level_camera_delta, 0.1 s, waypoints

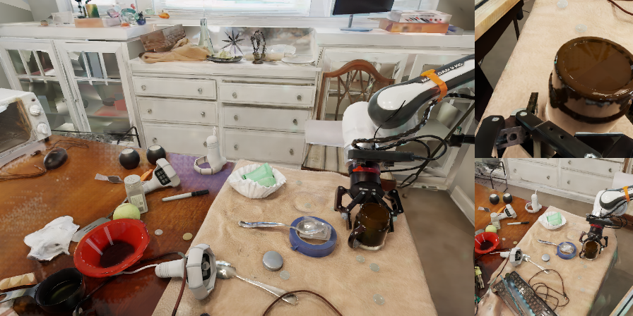R 307 481 459, -9 57 -82, -99 0 11, 84. Camera 511, 0 52 86, 100 0 0

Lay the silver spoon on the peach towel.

R502487512500500500500
